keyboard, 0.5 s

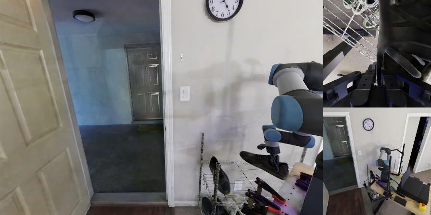R 782 687 756, 7 93 -36, 81 16 56, 6. Camera 519, -1 27 96, 100 4 0

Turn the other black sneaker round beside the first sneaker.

> a15 f17 w32 i5 q19 j4 x5
